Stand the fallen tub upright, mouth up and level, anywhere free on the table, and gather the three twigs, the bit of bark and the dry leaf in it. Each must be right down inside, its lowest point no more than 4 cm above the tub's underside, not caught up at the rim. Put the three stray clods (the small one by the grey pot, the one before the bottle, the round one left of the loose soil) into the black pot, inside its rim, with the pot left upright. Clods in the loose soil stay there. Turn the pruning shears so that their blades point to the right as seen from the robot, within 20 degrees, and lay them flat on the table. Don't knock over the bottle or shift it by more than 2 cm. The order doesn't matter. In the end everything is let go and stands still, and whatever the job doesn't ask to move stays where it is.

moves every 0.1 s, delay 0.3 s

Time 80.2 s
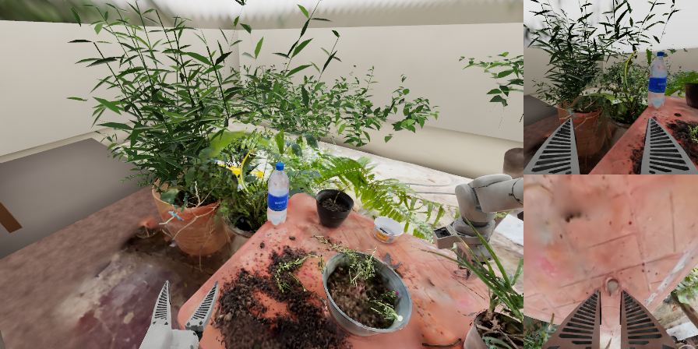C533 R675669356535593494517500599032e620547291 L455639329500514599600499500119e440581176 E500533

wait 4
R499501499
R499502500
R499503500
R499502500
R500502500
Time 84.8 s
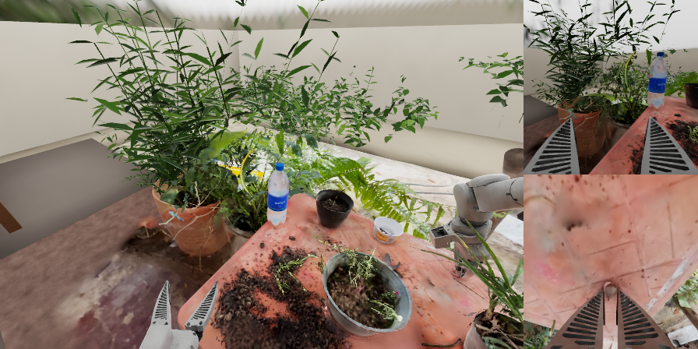C533 R669665358533594494518500598020e616543292 L452635332500514599600499500119e435577178 E500533

R506482499
R506483499
R505488499
R505494499
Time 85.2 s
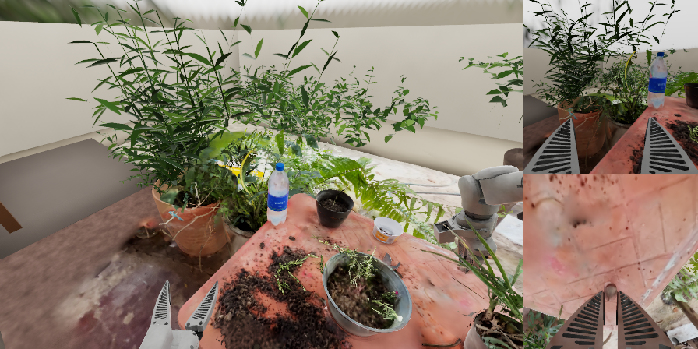C533 R669659358533594494518500598020e618538291 L452635332500514599600499500119e435577178 E500533

R505497499
R506498498
R506498498
R505498498
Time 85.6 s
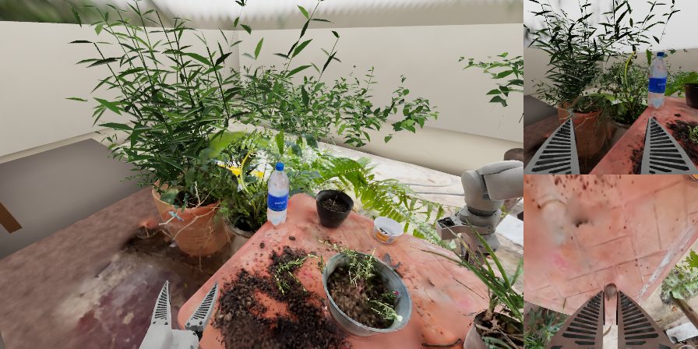C533 R669656358533594494518500598020e619536290 L452635332500514599600499500119e435577178 E500533

R504499499
R502499500
hold
hold
hold
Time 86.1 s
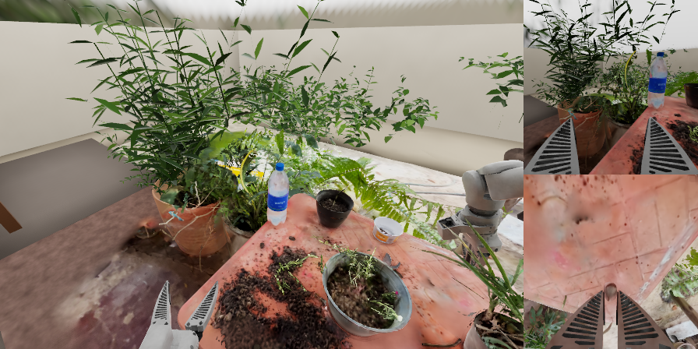C533 R670655357534594494518500598020e619536290 L452635332500514599600499500119e435577178 E500533

hold
R499499506501497500500e500500501
R497496524502489498500e499499503
R491492547504479498500e496498507
R477488568506469498500e494496510
R463486576506462498500e493495511
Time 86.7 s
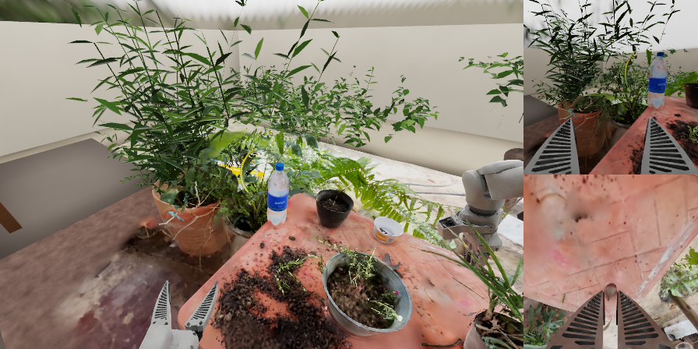C533 R671655359535593496515499599020e619535290 L452635332500514599600499500119e435577178 E500533

R447485576505459499500e492494512
R435486565502457500500e491493513
R429489550500458501500e491493513
R430492532497461501500e491493512
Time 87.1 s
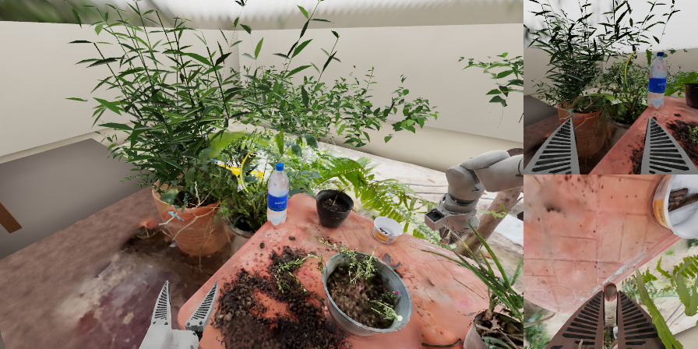C533 R663650384537591519470493595020e617534293 L452635332500514599600499500119e435577178 E500533

R436495516495466501500e491494511
R446498504494472501500e492495510
R460499498494479501500e493496508
R474499498496488501500e495498506
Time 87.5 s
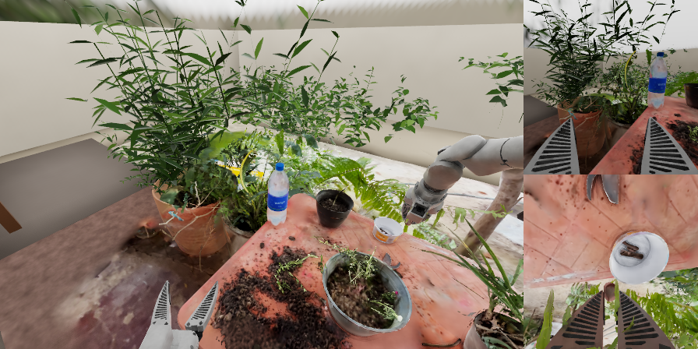C533 R638646401522591534423495564020e614532298 L452635332500514599600499500119e435577178 E500533

R488498500498495501500e497499503
R494499502
R496499502
R496501501
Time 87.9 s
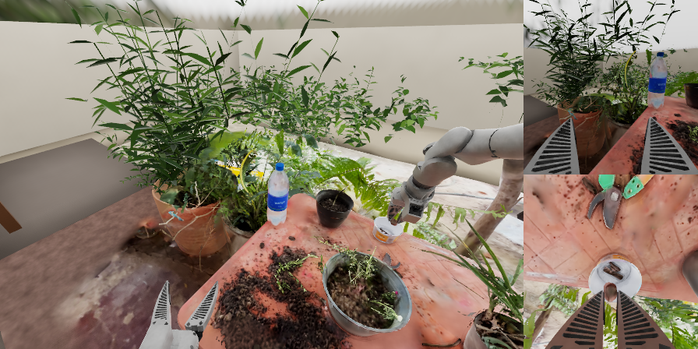C533 R626645400514594532410498543020e611530300 L452635332500514599600499500119e435577178 E500533

R496501500
R496501500
R497501500
R498502500
R499502500
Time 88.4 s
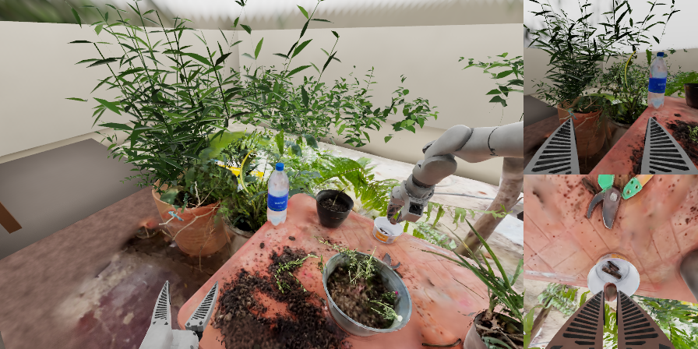C533 R625645401513594532409498542020e611530301 L452635332500514599600499500119e435577178 E500533

hold
hold
hold
R500507500
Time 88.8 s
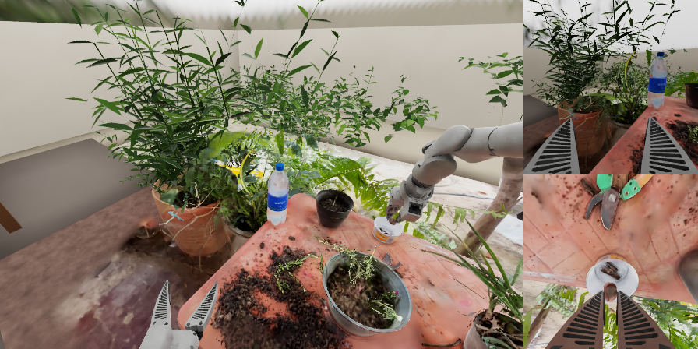C533 R625645401513594532409498542020e611530301 L452635332500514599600499500119e435577178 E500533

R499512500
R500516501
R501516502
R502513501
R501513501
R501514502
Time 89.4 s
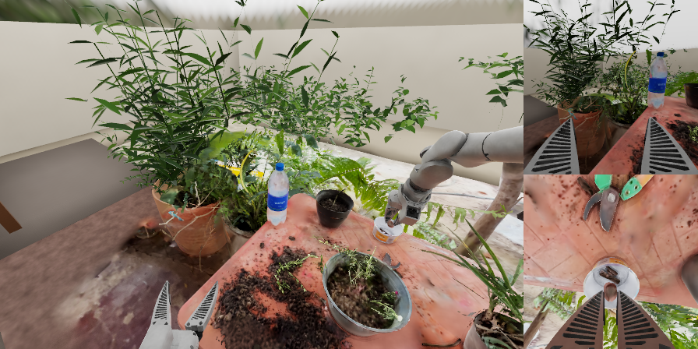C533 R624649401512594532409498542020e610533301 L452635332500514599600499500119e435577178 E500533

R501516501
R501516501
R501513501
R501507501501500499514
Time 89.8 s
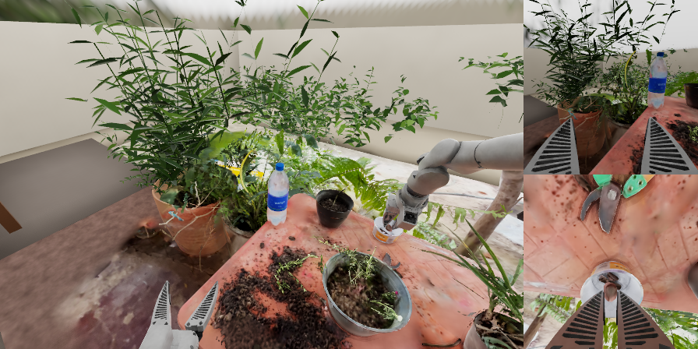C533 R624655401512594532409498542020e609536302 L452635332500514599600499500119e435577178 E500533

R501502502501500499513
R502500501500501500507
R503498502
hold
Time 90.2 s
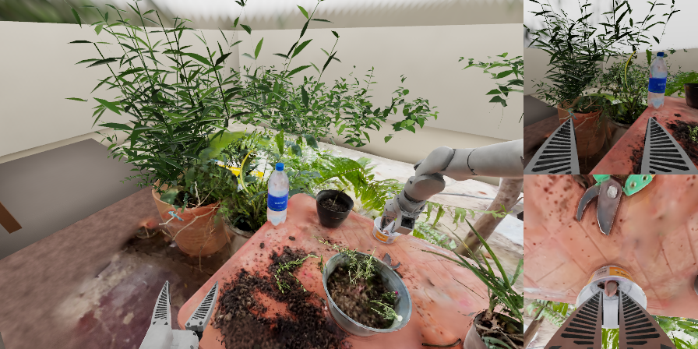C533 R624659401512594532409498542028e608539303 L452635332500514599600499500119e435577178 E500533

hold
R499494500
R500488500
R501483502
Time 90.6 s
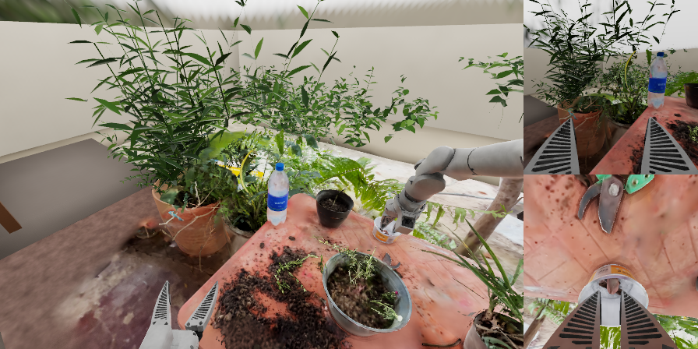C533 R625659401513594532409498542032e608539303 L452635332500514599600499500119e435577178 E500533

R502483502
R502483501
R502484500
R502485499
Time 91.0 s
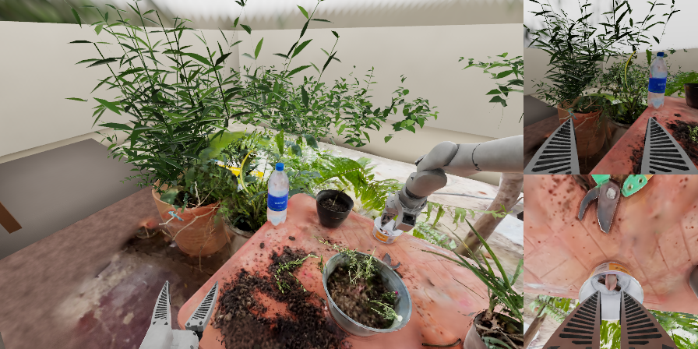C533 R624655401513594532409498542032e609536302 L452635332500514599600499500119e435577178 E500533

R503485499
R503484499
R502483500
R502484500
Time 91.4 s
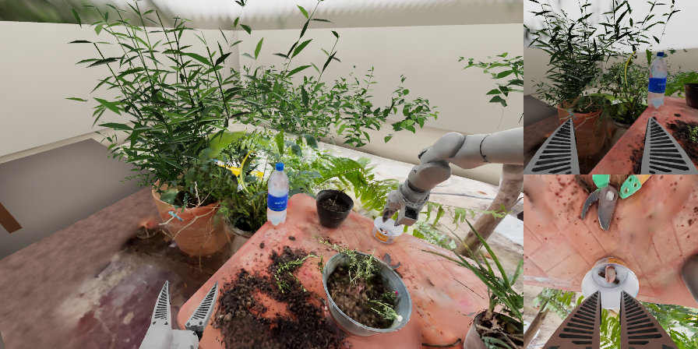C533 R624649401513594532409498542032e610532301 L452635332500514599600499500119e435577178 E500533

R502485499
R503491499
R502496499
R503500499
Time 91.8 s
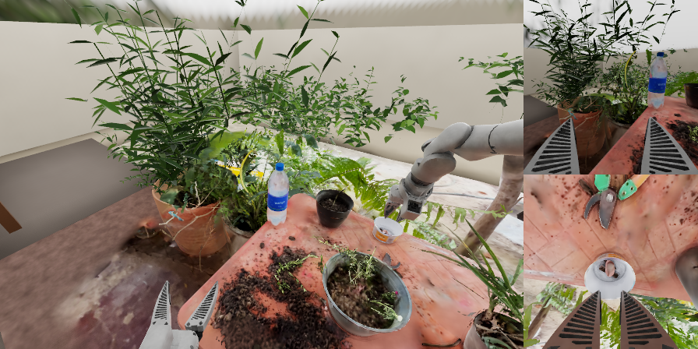C533 R624643401513594532409498542032e611529300 L452635332500514599600499500119e435577178 E500533

R503500499
R503500499
R502500499
hold
hold
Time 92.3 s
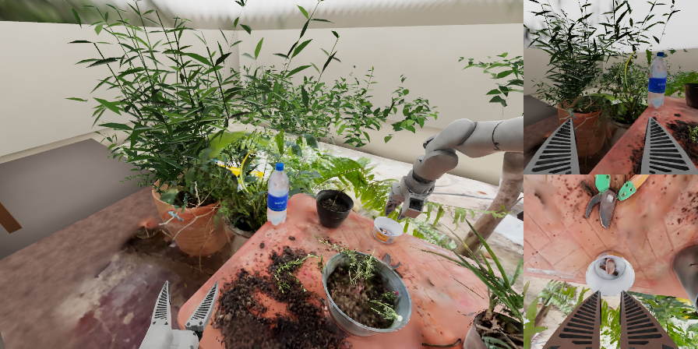C533 R624641401513594532409498542032e612528300 L452635332500514599600499500119e435577178 E500533

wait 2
R497506490498500501500e504499496
R490520462493501502500e511499488
R480533427486501504500e519499479
R469537405483501507500e523500472
